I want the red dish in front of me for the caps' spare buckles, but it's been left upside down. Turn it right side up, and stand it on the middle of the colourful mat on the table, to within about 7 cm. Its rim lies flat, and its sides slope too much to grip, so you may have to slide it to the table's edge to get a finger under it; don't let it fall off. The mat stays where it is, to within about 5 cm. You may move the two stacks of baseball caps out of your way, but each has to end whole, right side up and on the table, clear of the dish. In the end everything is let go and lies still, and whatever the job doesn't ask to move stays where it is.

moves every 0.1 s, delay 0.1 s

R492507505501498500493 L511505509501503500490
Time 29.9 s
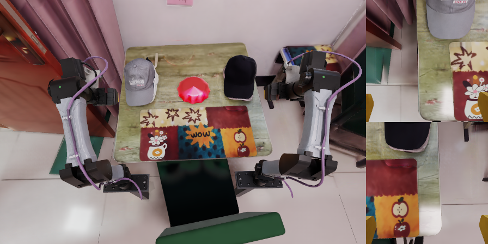C562 R597666369499590545600500501093 L417664365497588548600501503093

R483514509502496501493 L521511519502507501490
R483513509503496501500 L521511519503506501495
R481509511506496501490 L521510524505506501486
R480506514509496501491 L521509529507506502486
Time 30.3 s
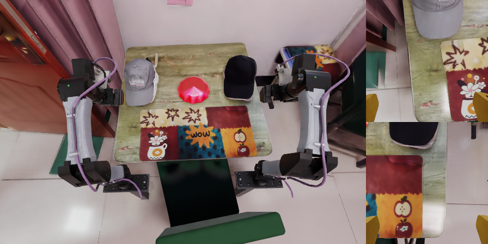C562 R593672371496591542600501506085 L424668368502588547600500495081

R475509515509495501495 L525511534507507502492
R482505513508497501500 L519507528506505501500
R483505514508498501490 L518507529506504501486
R481506516509497501490 L520508530507505501486
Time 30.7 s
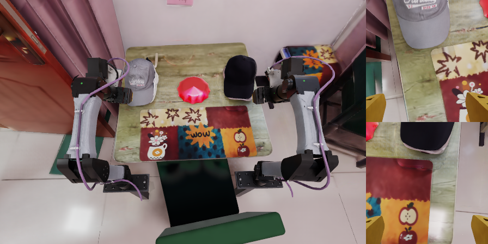C562 R586677374492589544599502512075 L432672375506587549599501486067

R476510516509496501495 L527512534507508502492
R482505513508497501500 L521509528506506501500
R483503515509498501491 L520508529507505501486
R482504517509497502490 L522507531508506501486
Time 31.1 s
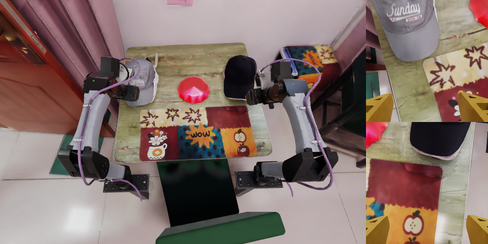C562 R580683377489588547598503518066 L440677381510586551597503477053

R476510517509496502495 L529511535508508502492
R482505514508497502500 L522509528506506501500
R481505516508497502490 L521509529506506501486
R480506518508497502490 L523508530507507501486
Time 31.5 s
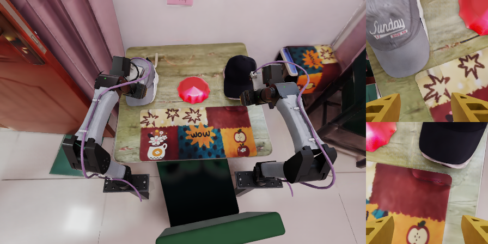C562 R574687380486586550597503523057 L448681388513584553595504470039

R474513519508495502495 L530511535508509502492
R481511516506497501500 L524508528507508502500
R481512518506497501490 L523508529508508502486
R479511520507497502490 L524508530508509502486
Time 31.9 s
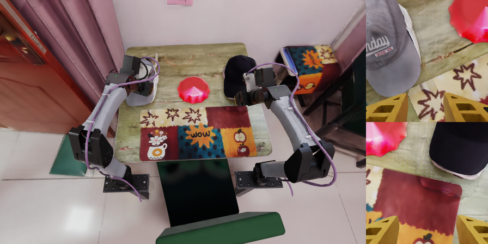C562 R567692384482583553596503528045 L457685396517582555592505462022

R474516520507495502495 L530512535508511502493
R480512516505497502500 L524509528506509502500
R480511517506497502491 L522506531508509501494
R478510519507496502491 L522502535510510500494
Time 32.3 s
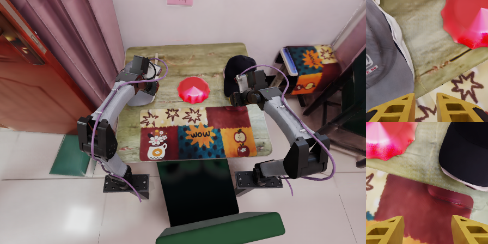C562 R561697388478581554594503533036 L463693402520582553589508455012

R473516520507495502495 L528505542511512500500
R479513516505497502500 L524500535510510500500
R479511517506497502490 L524500535510511499500
R477510518507496503490 L523499538511511498500
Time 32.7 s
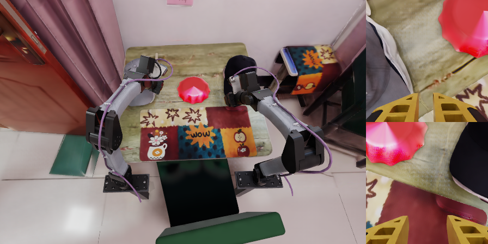C562 R555703391475580555593503538029 L468699409522581554586511450009

R473515520507495503494 L526504544511513498500
R479513515505496502500 L522503535509511498500
R478512515506496502490 L522504534509511499500
R475510517507495503491 L524502537510512499500
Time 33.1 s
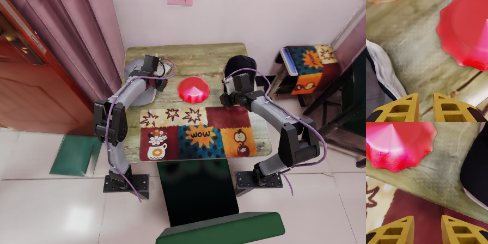C562 R549708395471577557591503542016 L472706418526580554581512443009

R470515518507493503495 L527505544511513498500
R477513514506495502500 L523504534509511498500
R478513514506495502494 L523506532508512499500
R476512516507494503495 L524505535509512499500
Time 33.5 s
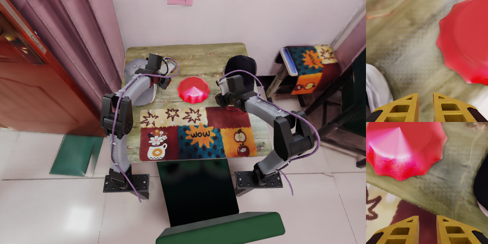C562 R543713399468575557589503546009 L477711427530578555577515438009

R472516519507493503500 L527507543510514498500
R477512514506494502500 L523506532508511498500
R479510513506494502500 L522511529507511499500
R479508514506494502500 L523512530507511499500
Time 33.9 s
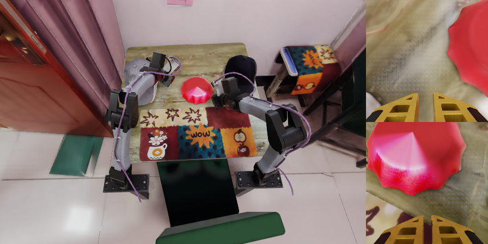C562 R539719402466574558587502548003 L481716436534576555571517432009

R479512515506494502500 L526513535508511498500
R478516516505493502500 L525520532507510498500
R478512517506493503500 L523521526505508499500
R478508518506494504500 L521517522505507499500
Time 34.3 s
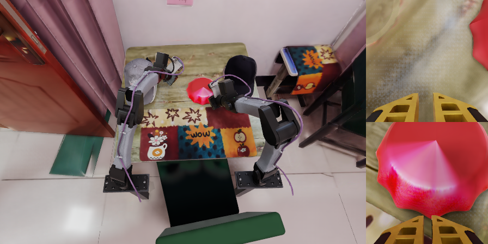C562 R536726405465573558586501550003 L486724444537575555567519428009

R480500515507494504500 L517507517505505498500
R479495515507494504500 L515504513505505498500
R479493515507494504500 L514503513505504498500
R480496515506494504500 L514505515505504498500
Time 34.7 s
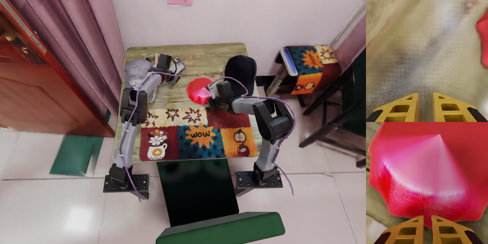C562 R534731407464573559586501552003 L488729448538574555566520427009

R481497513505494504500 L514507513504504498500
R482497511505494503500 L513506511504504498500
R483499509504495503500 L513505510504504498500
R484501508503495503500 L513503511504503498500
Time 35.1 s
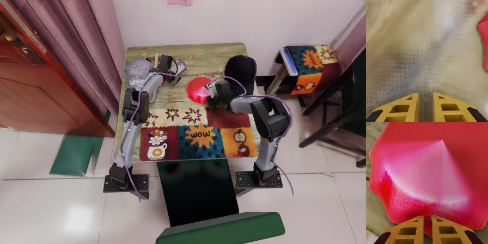C562 R532731410462570560585500553003 L490732450538574555565520427009

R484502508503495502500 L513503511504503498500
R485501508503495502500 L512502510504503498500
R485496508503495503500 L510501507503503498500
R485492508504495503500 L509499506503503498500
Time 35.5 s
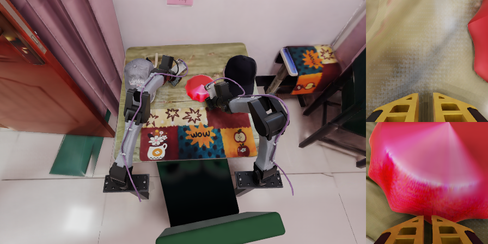C562 R532735410463571559585500553003 L491734451539574555565520427009

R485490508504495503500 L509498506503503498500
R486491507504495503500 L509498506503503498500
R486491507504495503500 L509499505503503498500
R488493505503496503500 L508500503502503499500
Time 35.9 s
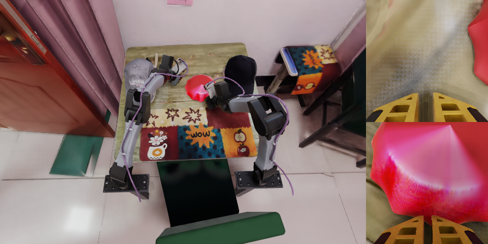C562 R531734411461570560584500554003 L491734452540573556565521427009

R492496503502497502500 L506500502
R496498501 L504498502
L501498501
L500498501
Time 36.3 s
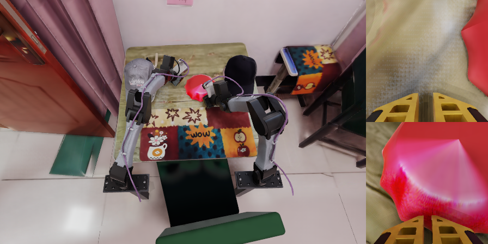C562 R528732412458568560582501557003 L493734453541572556563521426009

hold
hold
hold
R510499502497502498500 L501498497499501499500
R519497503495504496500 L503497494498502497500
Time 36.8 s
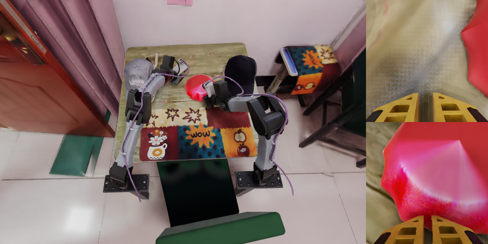C562 R528732412457568560582501557003 L494734453542572556563521425009

R531495505491506494496 L506496490496503496492
R542497504487507491500 L508495487494504495492
R545500511486507491500 L509496484493504494500
R541502516486506491500 L510497480492505493500
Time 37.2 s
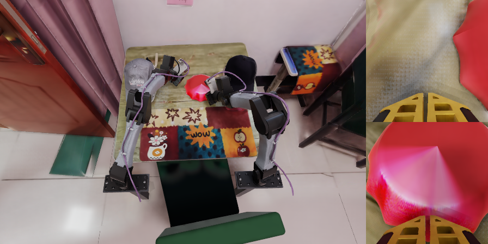C562 R534729417462571559584500554000 L496733452546571553561518423000

R528508508487504493500 L507498482492503495500
R523518504486503493500 L507499481492503495500
R522523499485502493500 L507496482493502496500
R521520503486502494500 L507497481492502496500
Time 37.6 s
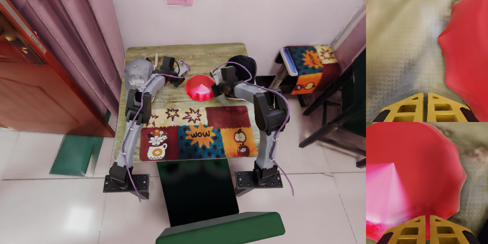C562 R540727425468576557586499550000 L498735449552570549558513420000

R520514502489503495500 L506494483493501496500
R513512497491502496500 L509493484494501497500
R505513492491502497500 L510494485495500498500
R501513492492501497500 L511494485495499498500
